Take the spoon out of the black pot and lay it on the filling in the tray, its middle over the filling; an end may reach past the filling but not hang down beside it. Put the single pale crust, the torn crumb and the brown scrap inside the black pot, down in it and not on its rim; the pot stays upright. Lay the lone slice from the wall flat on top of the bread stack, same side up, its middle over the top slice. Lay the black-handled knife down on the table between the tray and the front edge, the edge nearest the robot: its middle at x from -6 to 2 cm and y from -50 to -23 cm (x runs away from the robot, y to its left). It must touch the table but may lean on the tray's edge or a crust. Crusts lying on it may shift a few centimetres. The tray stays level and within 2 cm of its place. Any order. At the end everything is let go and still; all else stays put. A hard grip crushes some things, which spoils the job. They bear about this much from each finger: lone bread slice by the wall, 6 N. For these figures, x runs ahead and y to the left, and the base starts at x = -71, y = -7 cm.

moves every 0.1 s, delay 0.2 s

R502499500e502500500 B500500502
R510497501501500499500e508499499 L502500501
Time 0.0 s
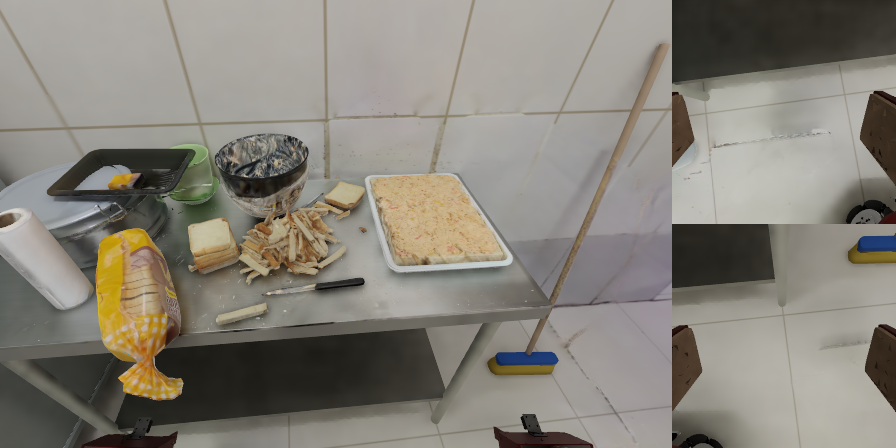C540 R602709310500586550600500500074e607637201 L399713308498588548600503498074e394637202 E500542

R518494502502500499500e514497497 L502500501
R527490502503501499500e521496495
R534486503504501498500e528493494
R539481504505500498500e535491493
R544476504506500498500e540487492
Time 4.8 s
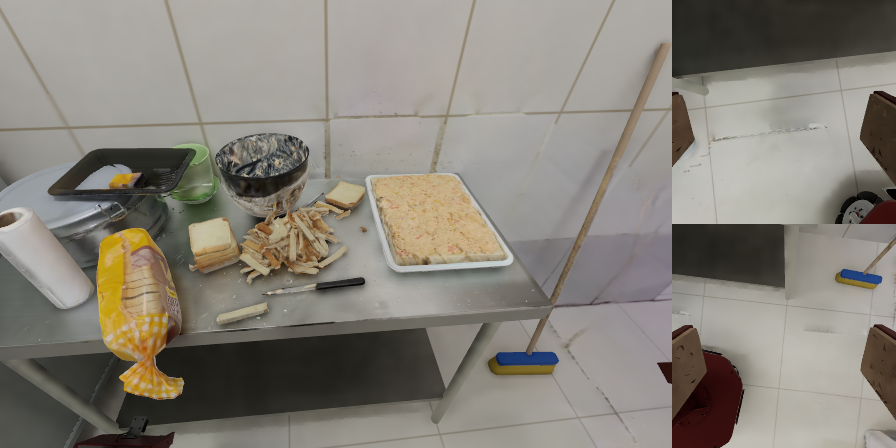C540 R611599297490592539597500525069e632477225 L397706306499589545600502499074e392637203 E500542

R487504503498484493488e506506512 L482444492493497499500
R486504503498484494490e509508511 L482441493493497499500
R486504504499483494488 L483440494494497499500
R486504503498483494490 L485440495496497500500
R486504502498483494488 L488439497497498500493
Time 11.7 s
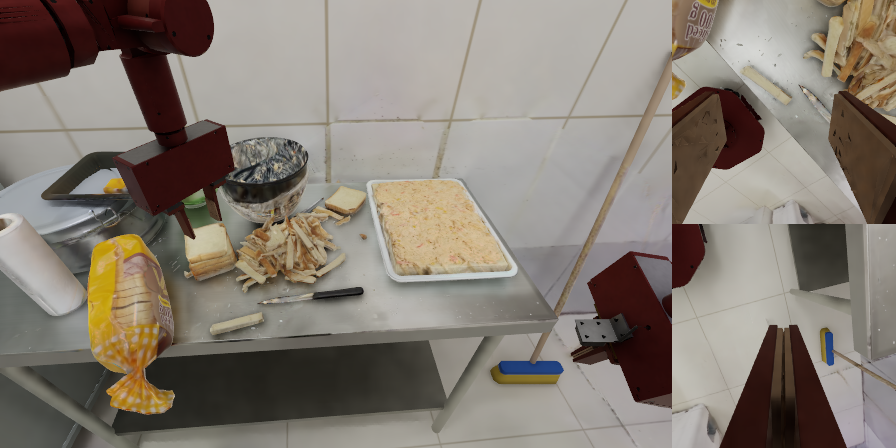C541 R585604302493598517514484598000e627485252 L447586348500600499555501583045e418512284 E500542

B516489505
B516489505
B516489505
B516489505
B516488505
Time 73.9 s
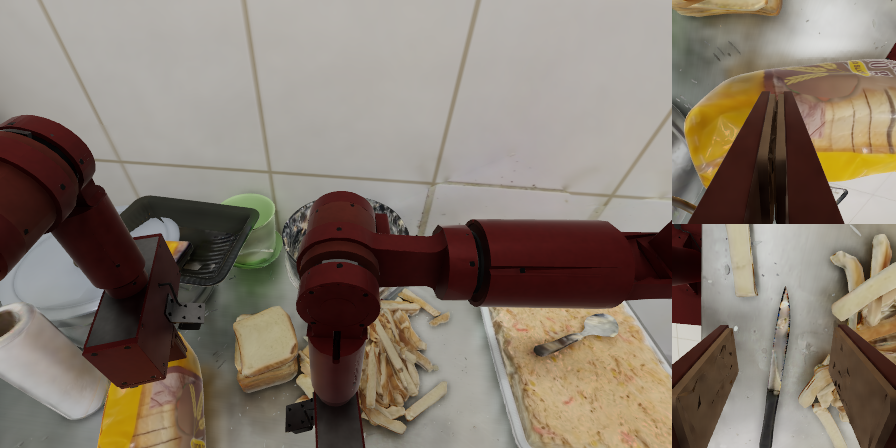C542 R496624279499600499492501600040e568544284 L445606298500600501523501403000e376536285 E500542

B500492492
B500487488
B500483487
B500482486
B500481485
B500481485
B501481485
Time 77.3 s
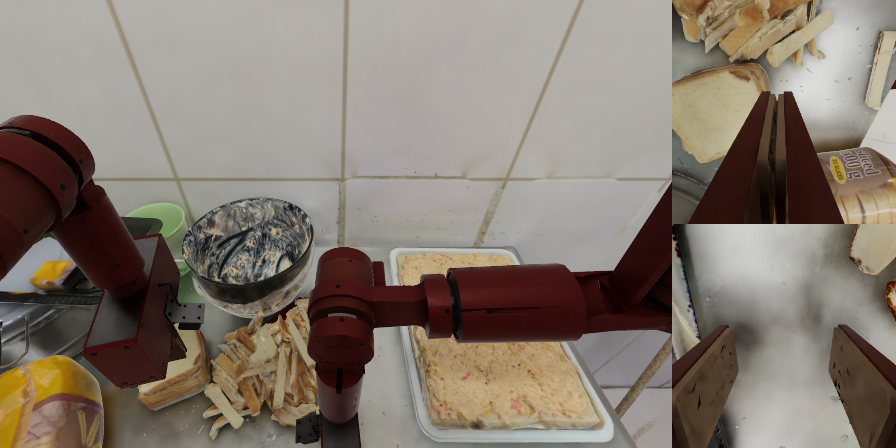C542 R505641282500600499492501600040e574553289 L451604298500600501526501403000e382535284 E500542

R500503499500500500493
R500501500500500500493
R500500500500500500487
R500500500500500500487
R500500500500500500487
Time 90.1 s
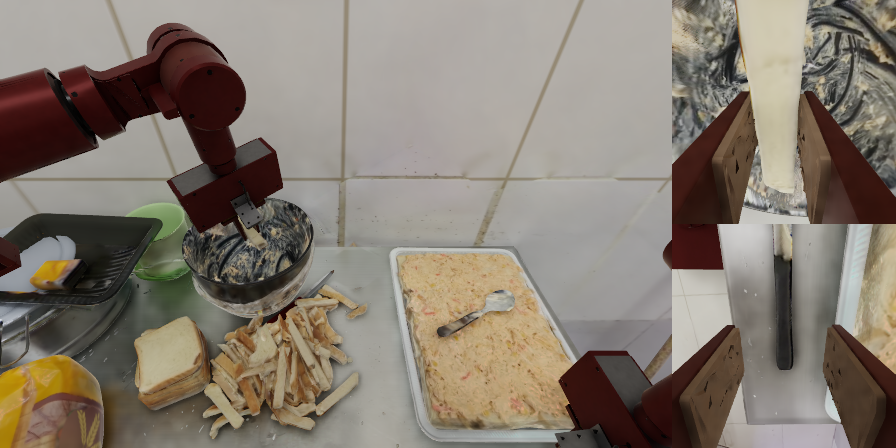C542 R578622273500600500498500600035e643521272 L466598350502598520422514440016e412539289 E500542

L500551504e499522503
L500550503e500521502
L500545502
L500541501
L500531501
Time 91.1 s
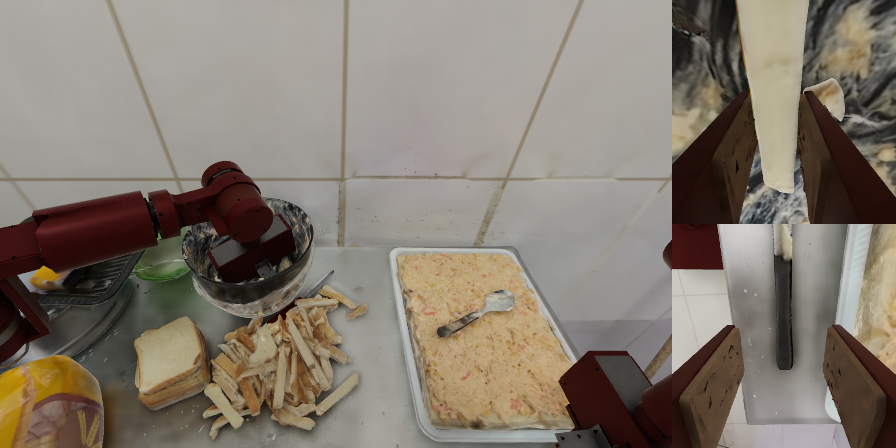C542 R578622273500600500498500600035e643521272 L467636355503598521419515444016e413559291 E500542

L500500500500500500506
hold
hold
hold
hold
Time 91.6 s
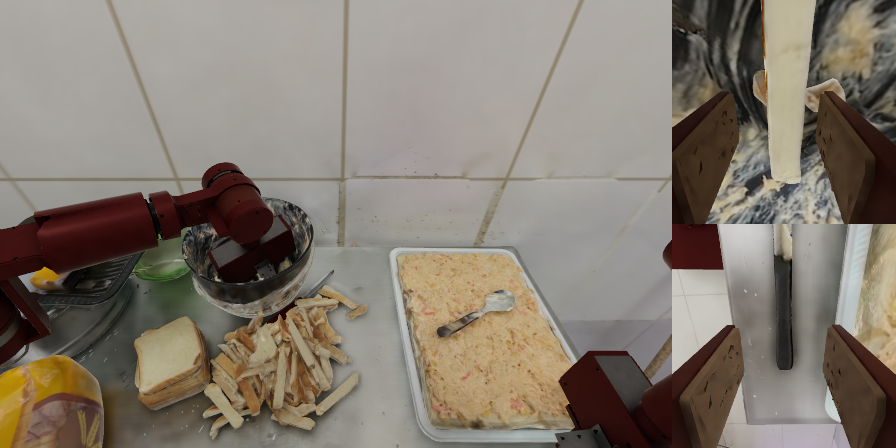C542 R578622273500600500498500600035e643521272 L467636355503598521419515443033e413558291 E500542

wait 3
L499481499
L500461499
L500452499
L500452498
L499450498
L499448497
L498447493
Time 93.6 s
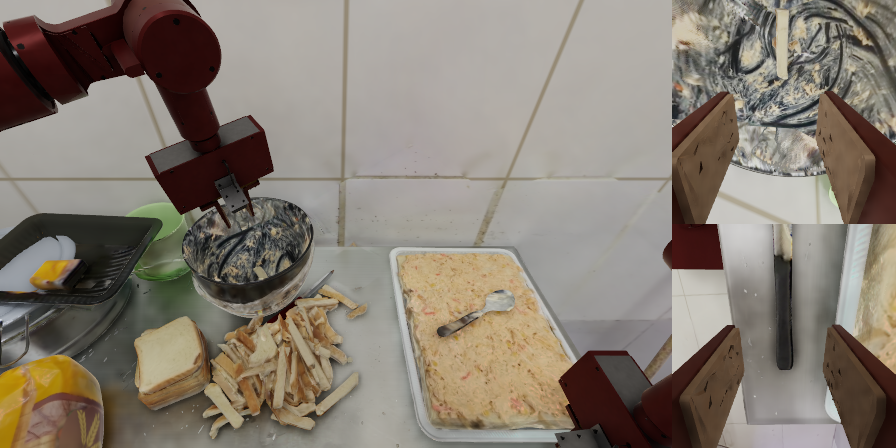C542 R578622273500600499498501600035e643521272 L463586347503598521419514444033e409530287 E500542

hold
hold
hold
hold
hold
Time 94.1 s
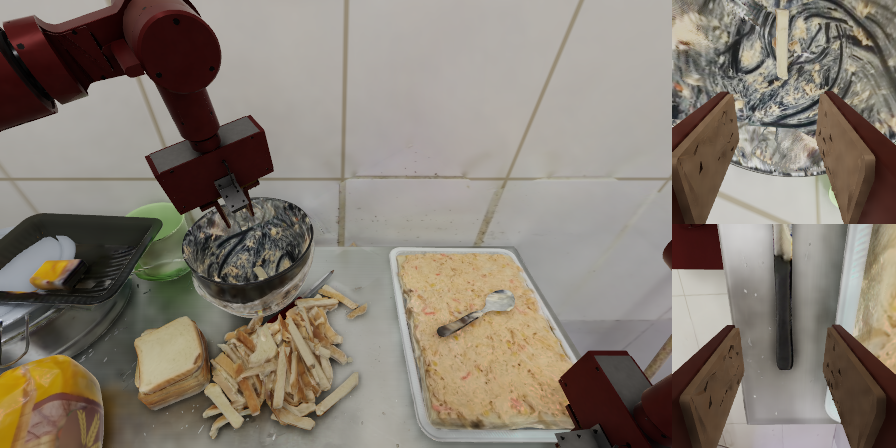C542 R578622273500600499498501600035e643521272 L463586347503598521419514444033e409530287 E500542

hold
hold
hold
hold
hold
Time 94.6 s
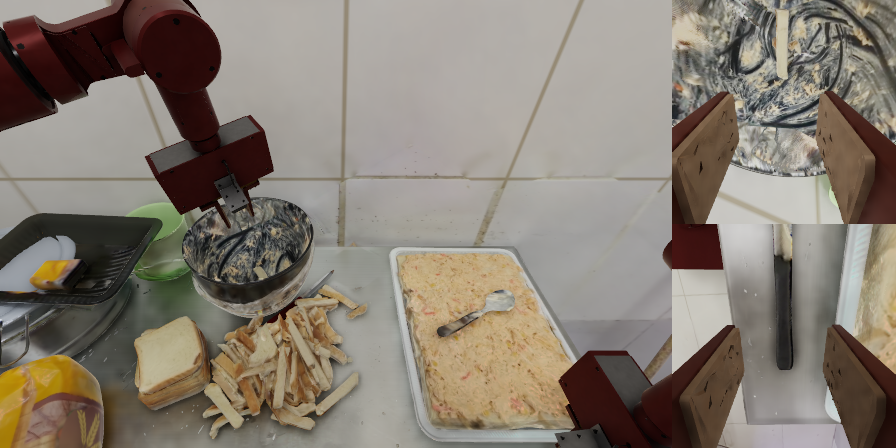C542 R578622273500600499498501600035e643521272 L463586347503598521419514444033e409530287 E500542

done
